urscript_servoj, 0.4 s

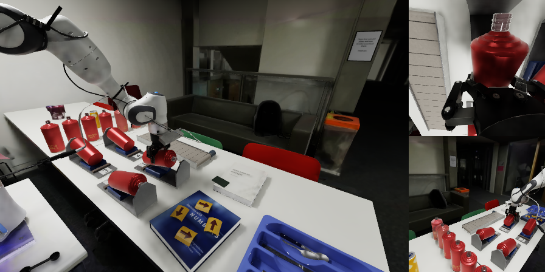R joints -27 27 13 -119 -4 145 -110, 565 -141 88, -1 6 -100, -99 -12 0, 83. Camera 107 -782 570, 72 56 -41, 62 -79 2
servoj([-0.4788, 0.4711, 0.2200, -2.0792, -0.0653, 2.5281, -1.9158])
rq_move(10)

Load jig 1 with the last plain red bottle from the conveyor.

servoj([-0.4819, 0.4993, 0.2101, -2.0605, -0.0643, 2.5378, -1.9306])
rq_move(128)
